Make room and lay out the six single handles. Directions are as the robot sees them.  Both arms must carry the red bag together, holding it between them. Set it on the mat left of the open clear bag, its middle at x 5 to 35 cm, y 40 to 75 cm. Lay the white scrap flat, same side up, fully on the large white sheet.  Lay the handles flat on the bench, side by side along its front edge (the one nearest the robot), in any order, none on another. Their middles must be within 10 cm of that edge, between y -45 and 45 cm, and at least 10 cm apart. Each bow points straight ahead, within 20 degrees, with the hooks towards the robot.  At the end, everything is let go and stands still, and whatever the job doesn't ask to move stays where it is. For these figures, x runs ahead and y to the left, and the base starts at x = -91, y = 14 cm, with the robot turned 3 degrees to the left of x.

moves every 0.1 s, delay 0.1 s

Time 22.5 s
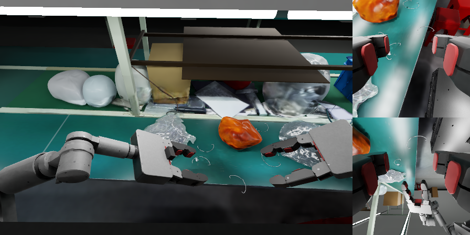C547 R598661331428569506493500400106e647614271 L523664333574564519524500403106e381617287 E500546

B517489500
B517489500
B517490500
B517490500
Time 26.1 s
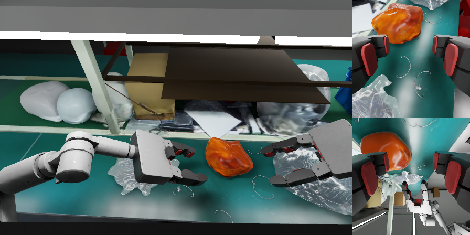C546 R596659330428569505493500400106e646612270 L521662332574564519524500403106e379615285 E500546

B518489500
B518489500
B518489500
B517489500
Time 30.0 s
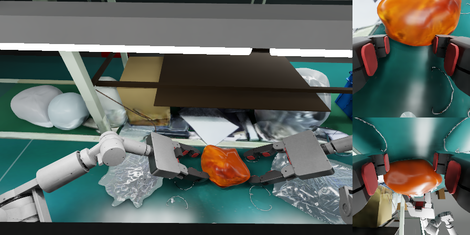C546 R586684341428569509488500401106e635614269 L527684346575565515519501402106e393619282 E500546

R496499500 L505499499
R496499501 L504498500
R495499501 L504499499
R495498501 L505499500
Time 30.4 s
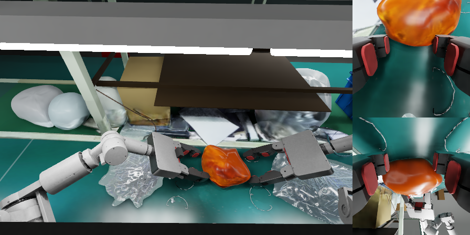C546 R585685341429570509489501401106e635615269 L528685346574565515518502402106e396620281 E500546

R494498500 L505498500
R494498500 L506497499e507503497
R494498500 L505498499e506503496
R495497500 L503498499
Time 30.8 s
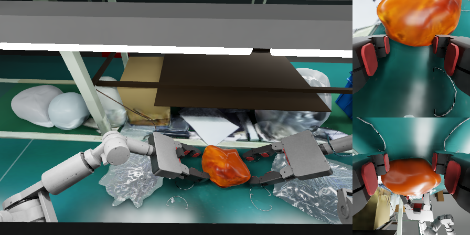C546 R585685340430571509489502401106e635615269 L528686346574566515518503402106e397620281 E500546

R496497500 L503497500
R495497501 L503498500
R495497501 L502498500
R496497500 L502498499
R496497500 L503497499
R495497501 L503497500
R495497501 L502498500
R496497500 L502498500
R497497500 L501497500
R498497501 L500497500
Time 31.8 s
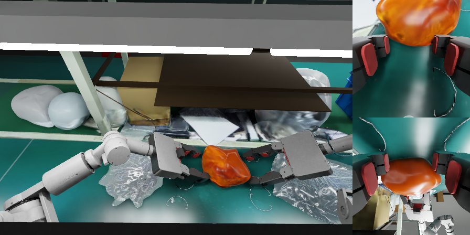C546 R585685340430571509490502401106e634615269 L528686346574566515518502402106e398620280 E500546

R498497500 L499498500
R498497500 L500498500
R498497500 L501497500
R499498501 L501498500
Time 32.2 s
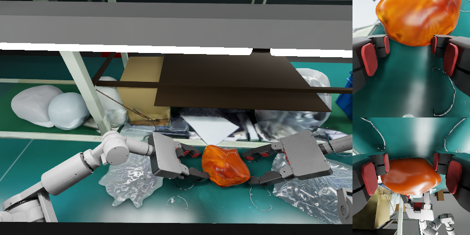C546 R585685340429570508489501401106e635615269 L528685346574566515519502402106e397620280 E500546

R499498501 L501498499
R498498500 L501498499
R498498500 L501498500
R498499500 L502499500
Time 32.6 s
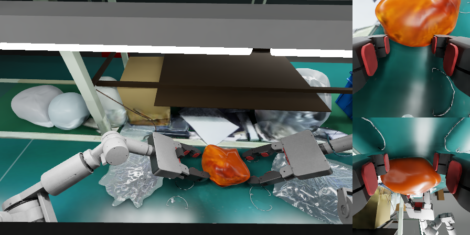C546 R585684340429570508489500401106e635615269 L528685345574565515519501402106e397620280 E500546

R497499500 L502499500
R498499501
R498499501
R498499500 L502499499
R498498500 L502499499
R498498500
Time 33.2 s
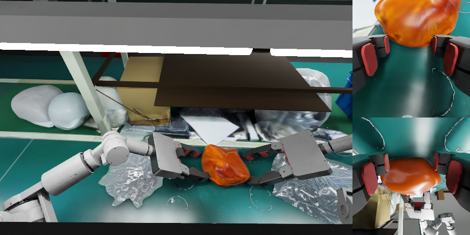C546 R584685340429570508489500401106e634615269 L528685346574565515519501402106e397620280 E500546

R498499500
hold
R498499500
R499498501
R499498501
R498499500
R498499500
R498499500
R498499500
R498498500
R498498500
R498499501 L502499500
R497497501 L503497500
R497495500 L502496500
R497494500 L501495500
R497493500 L502493499
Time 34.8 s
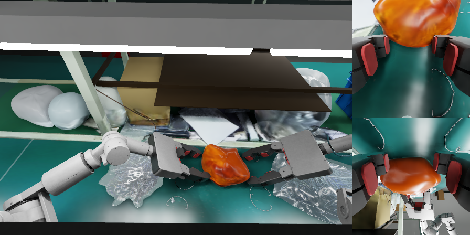C546 R584684340429570508488500401106e634615269 L529684345574565515519501402106e398620280 E500546

R497491500 L502490499
R497489500 L502489500
R498487501 L502488500
R498486501 L502486500
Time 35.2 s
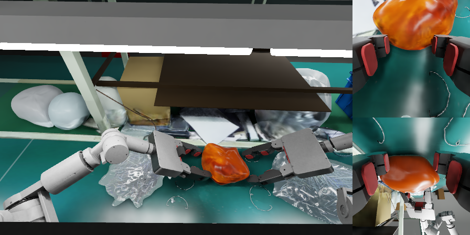C546 R583680340429570508488500401106e634615269 L529680345574565515519501402106e398619281 E500546

R497483501 L503483500
R497480500 L503480500
R497477500 L503478500
R497476500 L503477500
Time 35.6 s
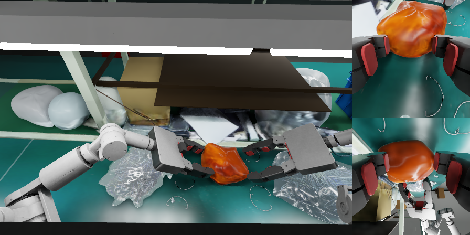C546 R581672340428569508488499401106e634614271 L531672345575565515519500402106e399617284 E500546

R496475501 L504475500
R496474501 L504474499
R497472501 L504472500
R497471500 L504471500
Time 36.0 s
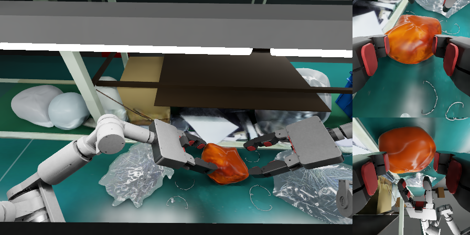C546 R580661341428569508488499401106e635612274 L533661345575565515519500402106e400615287 E500546

R498483500 L502483500
R498495500 L502495500
R497499500 L503500500
R496499500 L503500499
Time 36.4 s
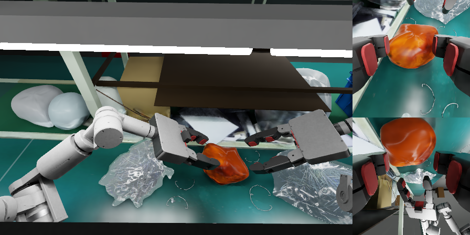C546 R579656341428569509488500401106e635610275 L534656345575564515519501402106e402612289 E500546

R498500501 L502499499
hold
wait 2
R506510498 L493511501
R513520496500502500500 L485521502500501500500
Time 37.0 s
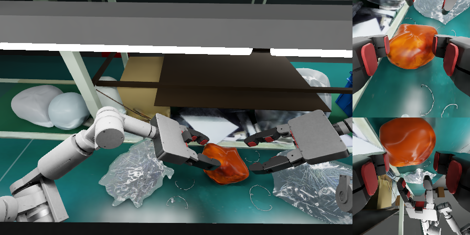C546 R579657341428569509488500401106e635611273 L535656345576564515519501402106e400613288 E500546

R520536494500503500500 L476537502500503500500
R525548492500504500500 L470548503500504500500
R515548494 L482549501
R502544498 L497543500
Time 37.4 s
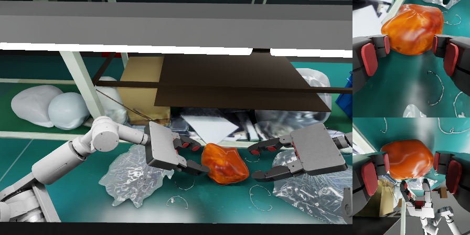C546 R588675338429569512483500401106e636615267 L523676347575565512515501401106e395617284 E500546

R497529500 L503530499
R496517500 L504517499
R498508500 L502507499
R499502501
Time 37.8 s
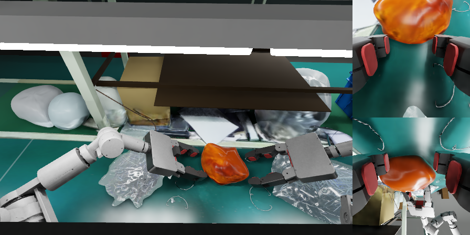C546 R586683339429569512483500401106e635617264 L525684346575565512515501401106e395619282 E500546

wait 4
R500501500 L500501500
R500503499 L500503500
R500503500 L500503500
R500503500 L501503500
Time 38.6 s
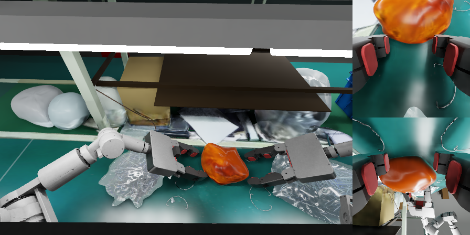C546 R586684339429569512483500401106e635618264 L525685346575565512515501401106e395619282 E500546

R500503500 L500503500
R500503500 L500503500
R500503500 L500503500
R500500500 L500500500
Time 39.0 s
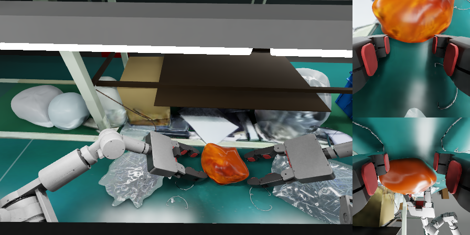C546 R586685339429569512483500401106e635618264 L525686346576564512515502401106e395619282 E500546

R500500500 L500500500
hold
L499500499
hold
R499499500 L501499500
R498497500 L502497500
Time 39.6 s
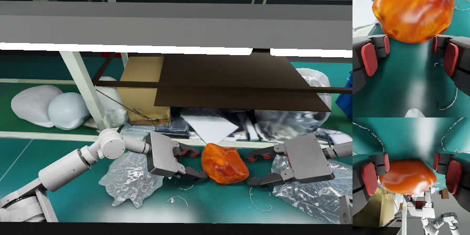C546 R586685339429569512483500401106e635618264 L525686346576564512515501401106e395619282 E500546

R497498500 L502498499
R496499501 L503499499
R496499501 L503499500
R496499500 L504498500
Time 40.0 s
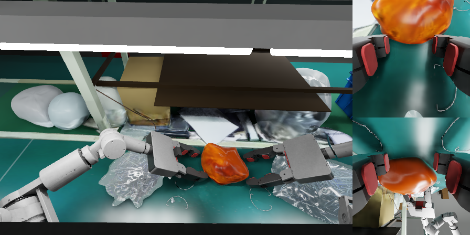C546 R584685339428569512483500401106e634618264 L527685346576564512515501401106e396619282 E500546

R496499501 L504499499
R496499501 L504499499
R497499500 L503499500
hold
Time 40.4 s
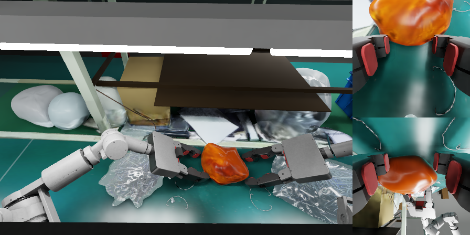C546 R583685339428569512484500401106e634618264 L528685345575565512515500401106e397619282 E500546

hold
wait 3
R498500501 L502499500
R497500501 L503499500
R496499500 L503499500
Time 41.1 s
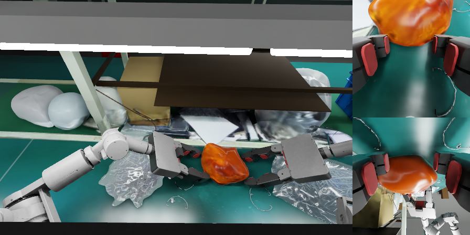C546 R582685339428569512484500401106e633619264 L529685345576564512515500401106e398619282 E500546

R496499500 L502500500
R497500500 L502500500
R498500500 L502499500
R498499501 L502499500
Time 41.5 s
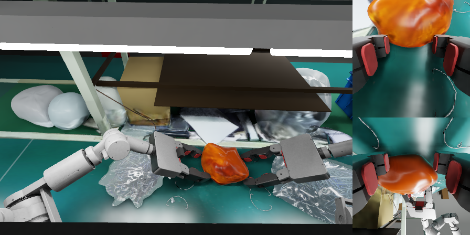C546 R581685339429569512484500401106e632619264 L529686345575565512515501401106e398619282 E500546

R498499501 L502500500
R498500501 L502500499
R497500500 L502499499
R498499500 L502499500
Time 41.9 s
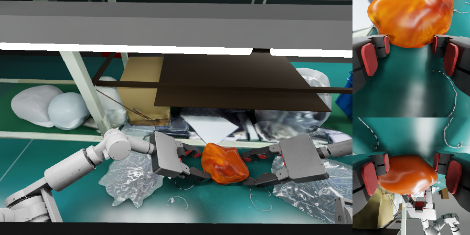C546 R581686339429569512483500401106e632619264 L530686346575565512516501401106e399619282 E500546

hold
R498499500
R498499500 L501499499
R498500500 L502500499
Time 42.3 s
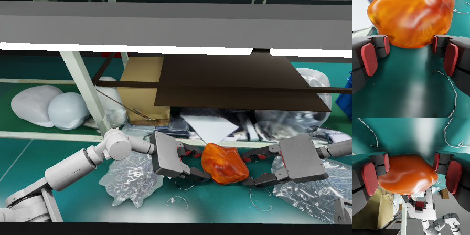C546 R580686339429569512483499401106e632620264 L530686346575565512516501401106e399619282 E500546

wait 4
R499498501 L501498500
R499498501 L501498500
R499498500 L501498499
R498498500 L502498499
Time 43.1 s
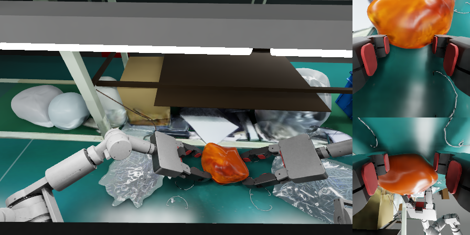C546 R580686339429569512483499401106e632620264 L530686346575565512516500401106e399618282 E500546

R497498500 L502498500
R497498500 L502498500
R498497500 L502498499
R498496500 L502497499
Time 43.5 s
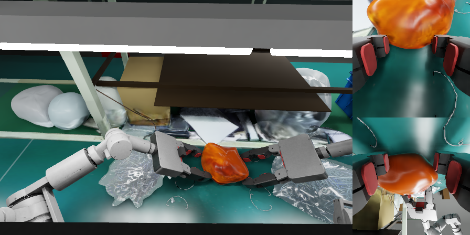C546 R580685339429570512482498402106e632620264 L530685346575565512516500401106e400618282 E500546

R497496500 L502496499
R497495501 L502495499
R497494501 L502494500
R497493500 L502493500
